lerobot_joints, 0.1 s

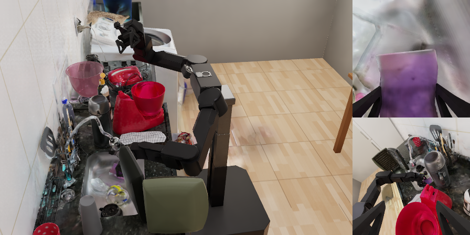R joints -93 37 34 -103 -118 -34 74, 509 -92 531, 24 89 -38, 75 -42 -51, 74. L joints 65 -60 -83 101 81 15 -49, 589 283 45, 42 -23 -88, -42 -91 4, 71. Torso joints 100. Base. Camera 547 1698 1317, -14 -81 -56, -99 16 0
{"right_j1.pos": -92.6, "right_j2.pos": 36.9, "right_j3.pos": 34.3, "right_j4.pos": -103.0, "right_j5.pos": -118.5, "right_j6.pos": -34.4, "right_j7.pos": 73.7, "right_grip.pos": 74, "left_j1.pos": 65.4, "left_j2.pos": -60.1, "left_j3.pos": -82.8, "left_j4.pos": 100.6, "left_j5.pos": 80.9, "left_j6.pos": 15.5, "left_j7.pos": -49.0, "left_grip.pos": 71, "t1.pos": 100.0, "forward.pos": 0.0, "left.pos": 0.0, "turn_left.pos": 0.0}

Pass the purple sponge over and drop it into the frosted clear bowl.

{"right_j1.pos": -92.6, "right_j2.pos": 36.9, "right_j3.pos": 34.3, "right_j4.pos": -103.0, "right_j5.pos": -118.5, "right_j6.pos": -34.4, "right_j7.pos": 73.7, "right_grip.pos": 75, "left_j1.pos": 65.8, "left_j2.pos": -62.3, "left_j3.pos": -81.6, "left_j4.pos": 104.5, "left_j5.pos": 78.7, "left_j6.pos": 20.9, "left_j7.pos": -46.7, "left_grip.pos": 54, "t1.pos": 100.0, "forward.pos": 0.0, "left.pos": 0.0, "turn_left.pos": 0.0}
